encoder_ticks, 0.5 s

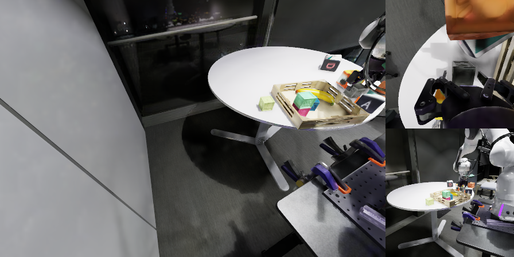R joints -38 44 -12 -101 14 144 -36, 425 -490 34, -1 1 -100, 37 93 1, 88. Camera 139 544 543, 65 -24 -72, -43 -90 -8
1614,2552,1916,893,2209,3684,1634,88

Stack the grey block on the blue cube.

1615,2552,1915,893,2209,3684,1634,35
